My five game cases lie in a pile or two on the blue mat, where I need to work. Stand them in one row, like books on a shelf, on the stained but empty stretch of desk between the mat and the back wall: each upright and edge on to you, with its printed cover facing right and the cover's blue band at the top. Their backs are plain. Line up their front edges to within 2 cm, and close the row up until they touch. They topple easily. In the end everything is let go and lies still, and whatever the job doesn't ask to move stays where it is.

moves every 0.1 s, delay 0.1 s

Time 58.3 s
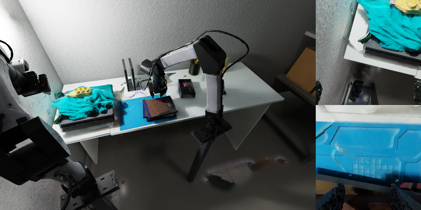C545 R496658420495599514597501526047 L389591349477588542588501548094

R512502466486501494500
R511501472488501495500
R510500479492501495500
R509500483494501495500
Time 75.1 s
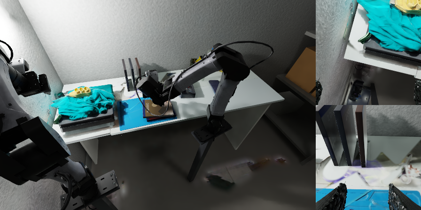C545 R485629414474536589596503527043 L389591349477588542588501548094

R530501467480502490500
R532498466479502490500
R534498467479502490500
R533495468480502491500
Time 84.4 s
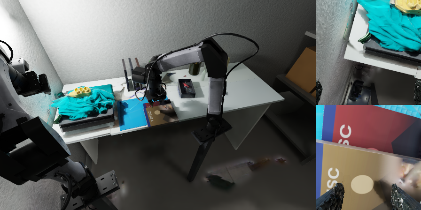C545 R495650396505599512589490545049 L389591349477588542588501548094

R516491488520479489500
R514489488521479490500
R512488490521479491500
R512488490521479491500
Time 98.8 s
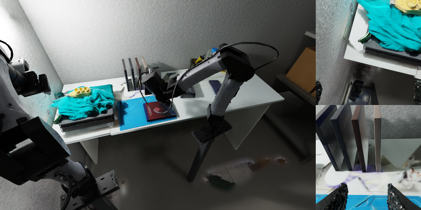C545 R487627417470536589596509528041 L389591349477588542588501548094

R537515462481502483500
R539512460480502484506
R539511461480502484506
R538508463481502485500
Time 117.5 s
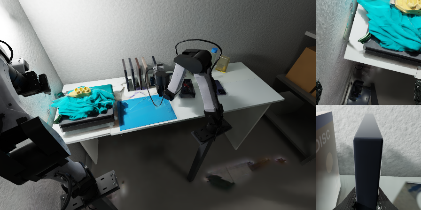C545 R494639461482506598598497519014 L389591349477588542588501548094

R481491501506492506490
R482490500505492505490
R483490499504492504490
R484490499504492504490
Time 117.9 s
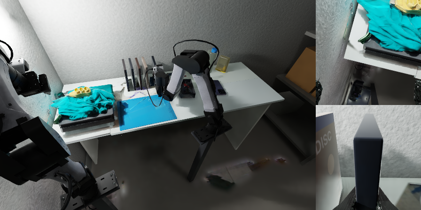C545 R494640461481504598598498519014 L389591349477588542588501548094

R484490499504492504490
R483490499504492504490
R483490499504492504490
R485490499504493504490
R488490498503494503490
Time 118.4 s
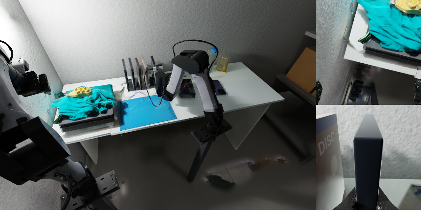C545 R492640461479503598598499521014 L389591349477588542588501548094

R492491498503496503490
R495491499503498503490
R498491500502500503490
R500491501502501503490
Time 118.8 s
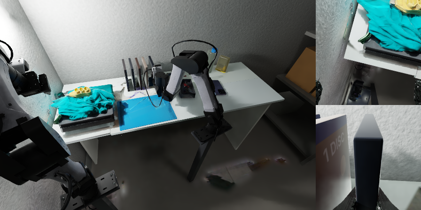C545 R490640461475502597597499525014 L389591349477588542588501548094

R501491501502501503490
R502492501502501502490
R502492501502501502490
R501492501502501502490
R501492501502501502490
R501492501502501502490
R501493501
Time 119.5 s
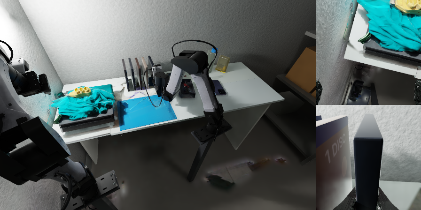C545 R489639461474502597597500526014 L389591349477588542588501548094

R501495500
R501496500
R501497500
R501498500
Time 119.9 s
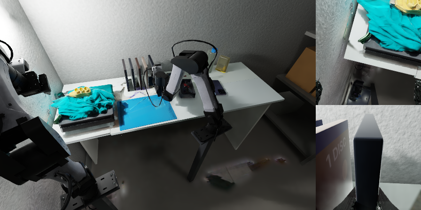C545 R489638461474500597597501526014 L389591349477588542588501548094

R501498500
hold
R501503500498500500490
R501507500496500499490
R501507500496500499525
R500507499496500499525
R500507499497500499520
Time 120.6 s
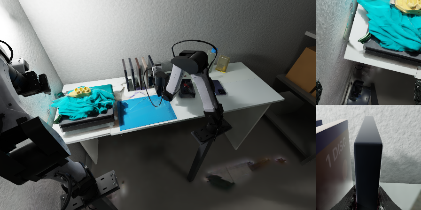C545 R489638461474501597597501526027 L389591349477588542588501548094

R500507500497500498500
R501506500497501498500
R501506500497500498500
R502505493497500498500
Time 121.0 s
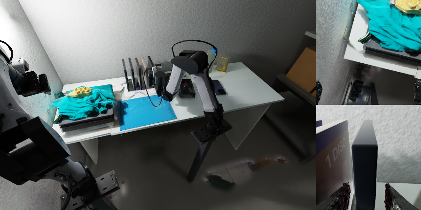C545 R489638461474501597597502526037 L389591349477588542588501548094

R503503486497501498500
R506500475
R509503465498501497500
R514504458497501497500
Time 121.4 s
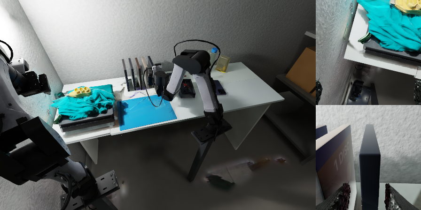C545 R489636457474501596596503526037 L389591349477588542588501548094

R517503456498502497500
R516500467499502498500
R514501483498495497500
R515503497497488495500
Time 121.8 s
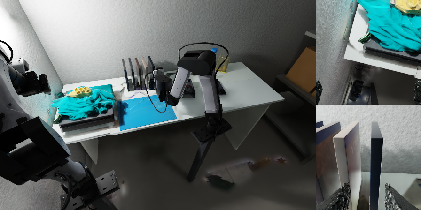C545 R491635445472503596596501528037 L389591349477588542588501548094

R513505501496480492506
R508508502495474490506
R501513498494470488507
R496517494494467486500
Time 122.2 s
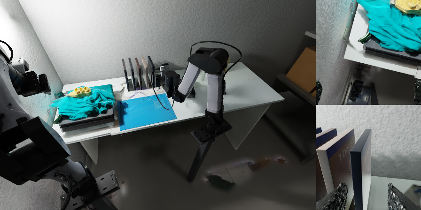C545 R498631449461504592592501539043 L389591349477588542588501548094

R494519492493465485505
R495520490493464485500
R495520488493464486505
R494520486493463487500
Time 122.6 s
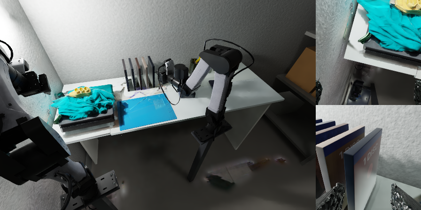C545 R501630452440511579579496561049 L389591349477588542588501548094

R492517486493463488505
R492510488494463489500
R493507487494463490505
R496508486494464490500
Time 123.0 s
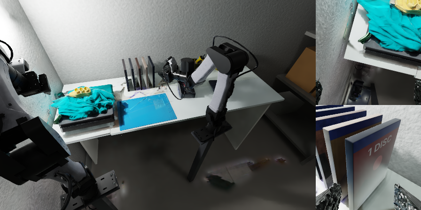C545 R502632454422521559559493580055 L389591349477588542588501548094

R498511484493464490505
R499513482492464490500
R501516482491464490505
R503523481489465490500
